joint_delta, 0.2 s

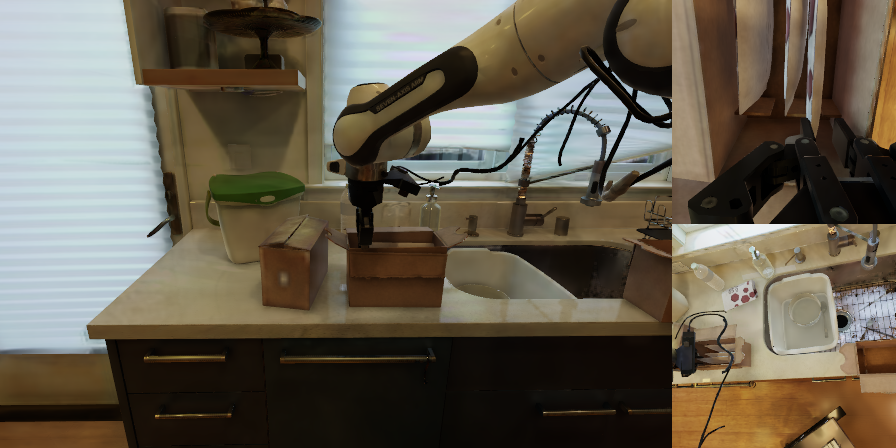R joints -8 15 8 -101 -4 120 -55, 647 -7 130, 5 -4 -100, -84 55 -6, 23. Camera 53 462 434, 79 -53 -30, -55 -83 0

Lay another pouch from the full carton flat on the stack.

R502513498503495515508477
